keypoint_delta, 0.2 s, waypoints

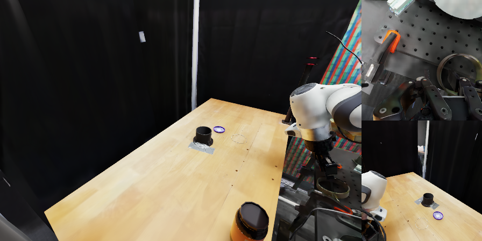R 545 450 381, 44 86 -24, -33 -10 -94, 35. Camera 478, -1 50 87, 100 1 0

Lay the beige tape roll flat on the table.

R502519498499499488500498498
